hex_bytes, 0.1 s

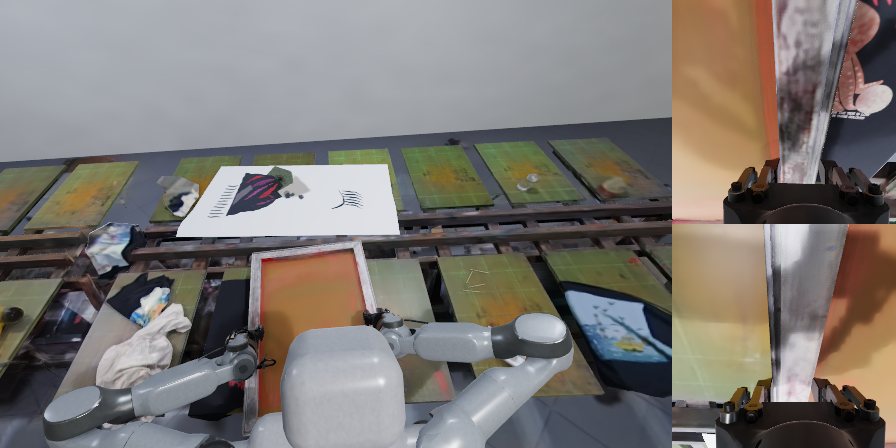R 101 1079 613, -10 70 70, -99 1 -15, 41. L -331 1078 554, -12 70 70, -99 -1 -16, 41. Camera 1176, -2 71 70, 100 3 0

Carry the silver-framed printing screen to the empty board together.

80D6BD7EF81C807811FFF7E66C280F8147ED816FFF
